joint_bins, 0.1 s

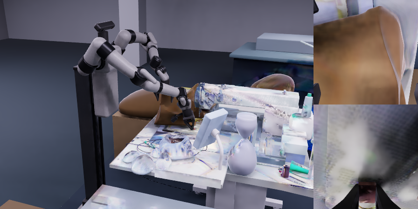R joints -47 -16 -65 -37 -92 -40 -35, 495 130 24, 27 13 -95, -28 96 5, 15. L joints -53 73 -73 -142 -7 57 -59, 305 171 169, 0 -1 -100, -100 3 0, 89. Camera 894 -1665 843, -31 89 -34, 94 33 0

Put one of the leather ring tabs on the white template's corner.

128 127 129 130 126 127 129 78 128 128 128 128 128 128 128 253
